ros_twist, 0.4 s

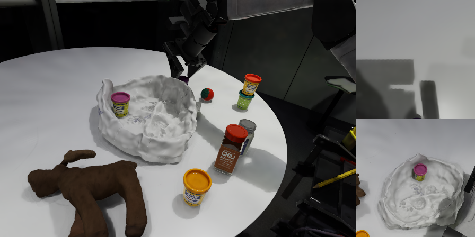R 580 -79 61, 56 -8 -83, -14 -99 0, 74. Camera 213 468 348, 45 -69 -57, -78 -62 13

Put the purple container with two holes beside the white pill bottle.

twist: {linear: {x: 0.000, y: 0.001, z: 0.001}, angular: {x: 0.00, y: 0.00, z: 0.00}}
gripper: {position: 0.074}
